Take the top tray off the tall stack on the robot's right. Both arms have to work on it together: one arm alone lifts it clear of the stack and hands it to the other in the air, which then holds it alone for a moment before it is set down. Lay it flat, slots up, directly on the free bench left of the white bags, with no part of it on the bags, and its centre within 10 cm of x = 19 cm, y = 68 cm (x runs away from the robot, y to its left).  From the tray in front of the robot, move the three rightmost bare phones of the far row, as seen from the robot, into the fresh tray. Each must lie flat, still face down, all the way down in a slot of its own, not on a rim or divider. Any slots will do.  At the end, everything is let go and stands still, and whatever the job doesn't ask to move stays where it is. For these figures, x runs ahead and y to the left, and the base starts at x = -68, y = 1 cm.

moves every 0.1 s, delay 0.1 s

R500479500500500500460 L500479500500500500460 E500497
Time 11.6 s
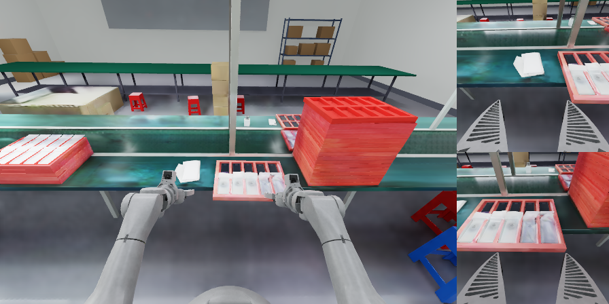C534 R561667408498568574600502500119e553603264 L444664408498565576600502501119e437603263 E500533

R500458500500500500460 L499458500500500500460
R500445502501500500460 L499445501500500500460
R500444502501500500473 L500445501500500500474
R500466501500500500481 L500466501501500500482
R500486502 L500487501
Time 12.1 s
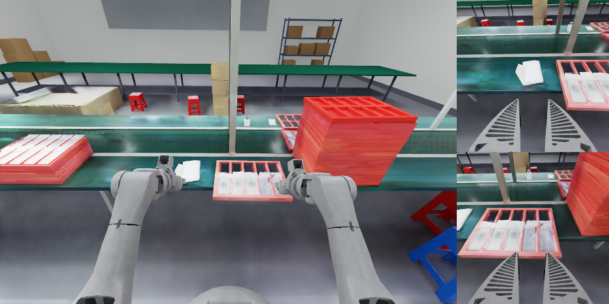C534 R561647408498568574600502500046e553602267 L444643408498565576600502502047e437602266 E500533

hold
hold
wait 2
R504499504501499500500e504500503
R515495516501497499500e516498512
R535489532502495497500e532494527
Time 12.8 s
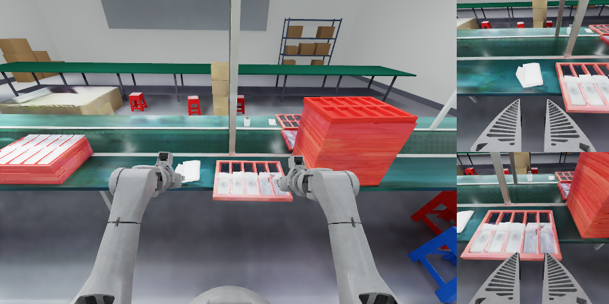C534 R563647409497568573600503502047e557600272 L444643408498565576600502502047e437602267 E500533

R559477546504494495500e548487539
R582462552505495495500e560478546
R604443552505496495500e567465549
R619423546506498497500e571453548
R580444526505500497500e544467528
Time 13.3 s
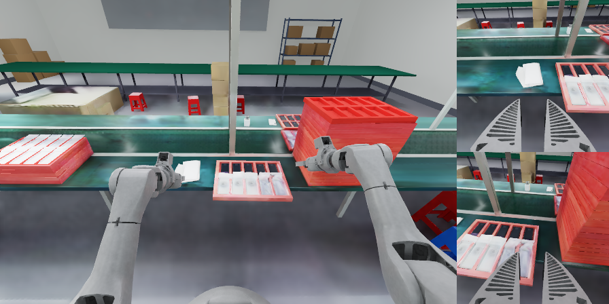C534 R601628432493564577599497511047e580590289 L444643408498565576600502502047e437602267 E500533

R582434516506501499500e543462522
R594417508506500502500e551449522
R579430505506502500500e538460516
R570429497506502501500e533461509
R570426487506501503500e535456506
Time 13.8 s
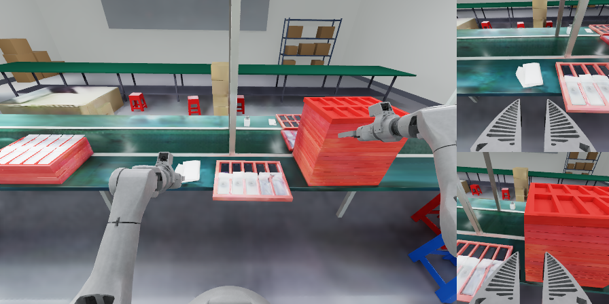C534 R635599436493557582600498510047e600572300 L444643408498565576600502502047e437602267 E500533

R575417483508503502500e534456502
R545446486506502501500e520473499
R518477494e508489499
R504494499
hold
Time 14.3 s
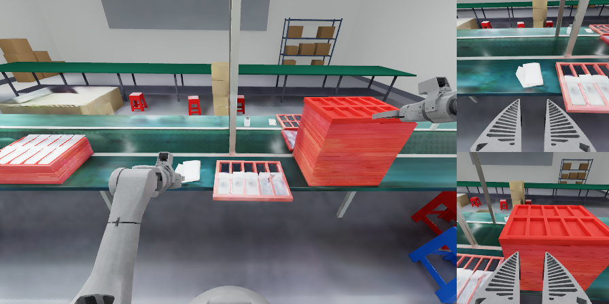C534 R657575431494550586600500507047e610559301 L444643408498565576600502502047e437602267 E500533

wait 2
R498500500
hold
B504497500
B507494500
B511491500
B514488500
B516487500
B517486500
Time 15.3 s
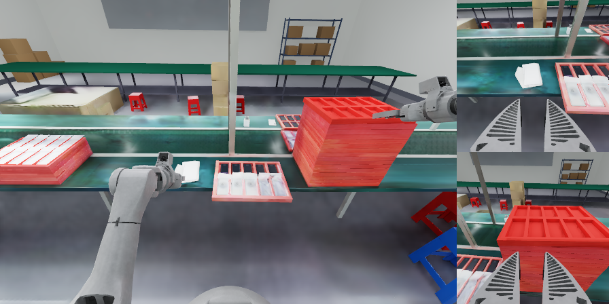C533 R659569431494550586600500507047e612553301 L445637407498565576600502502047e438596266 E500533

B518486500
B518486500
B518486500
B518486500
B518486500
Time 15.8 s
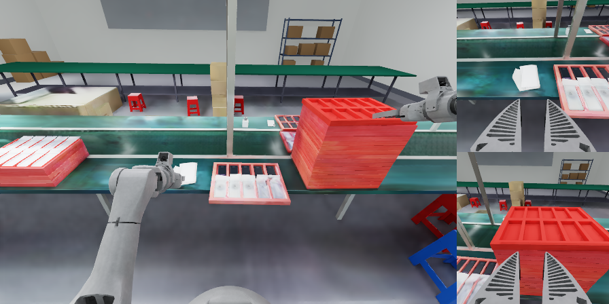C534 R656574429494550586600500507047e609558299 L443642406498565576600502501047e435601265 E500533

B518486500
B518486500
B518486500
B518486501
B517486501
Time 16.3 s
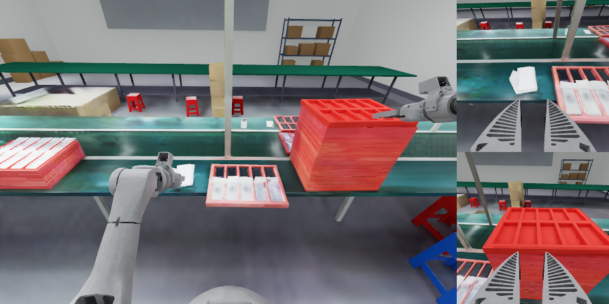C534 R653572430494550586600500506047e606556300 L440640408498565576600502501047e432599267 E500533

B517486500
B517486500
B517487500
B518487500
B518487500
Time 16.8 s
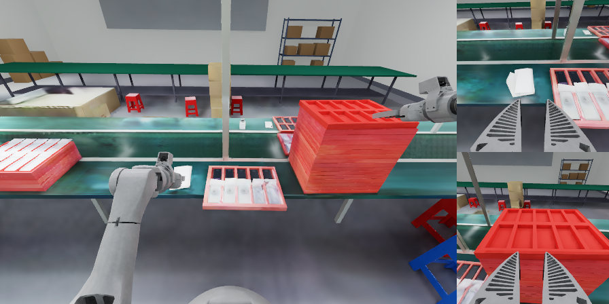C534 R658574429495550586600500506047e610557299 L444641408499565576600502500047e435600267 E500533

B518486500
B518486500
B518486500
B518486501
B518486501
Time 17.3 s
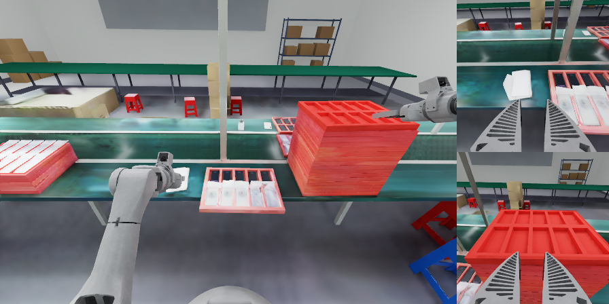C535 R656577429494550586600500507047e608560299 L442644407498565576600502501047e435603265 E500533

B517486500
B517486500
B517486500
B518486500
B518486501
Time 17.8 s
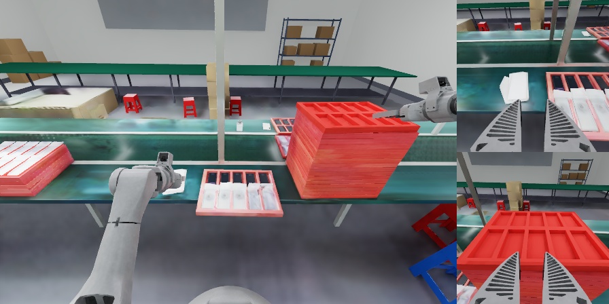C534 R658575430495550586600500506047e610558300 L444642409499565576600502500047e436601268 E500533

B518486501
B518486500
B518486500
B518486500
B517486500
